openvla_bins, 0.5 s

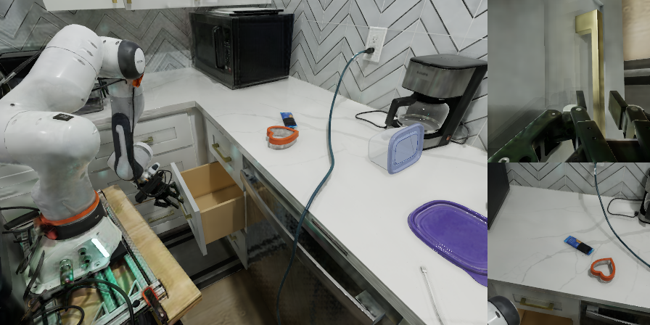R -298 190 1120, 69 63 37, -69 72 7, 30. Camera 418, -2 -82 -57

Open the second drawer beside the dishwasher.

132 63 63 117 84 176 0
